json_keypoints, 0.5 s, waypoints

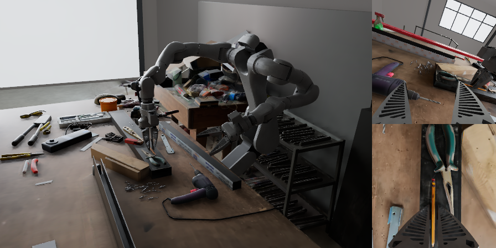R 546 -4 63, -2 7 -100, 100 5 -1, 16. L 353 252 152, 93 -3 -37, 10 -94 32, 119. Camera 977 1679 822, -33 -88 -34, -94 35 0
{"right": {"points": [547.9, -12.9, 182.5, 527.8, -4.8, 63.1, 563.8, -3.1, 62.5]}, "left": {"points": [241.6, 255.6, 196.8, 359.9, 186.9, 174.3, 345.9, 318.0, 130.0]}}

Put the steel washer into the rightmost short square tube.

{"right": {"points": [548.0, -16.6, 204.5, 527.6, -9.4, 84.9, 565.5, -7.6, 84.6]}, "left": {"points": [241.6, 255.6, 196.8, 359.9, 187.3, 174.1, 345.9, 317.6, 130.2]}}
